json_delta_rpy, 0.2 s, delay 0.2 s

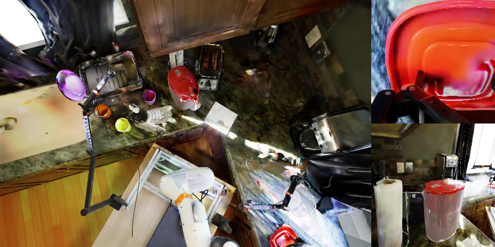R -19 -639 12, 13 27 -95, -91 41 0, 79. Camera 37 39 1354, 18 10 -98, 50 -86 1

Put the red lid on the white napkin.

{"arm": {"position": {"x": -0.3, "y": 1.7, "z": -0.5}, "grip": 1.00}}
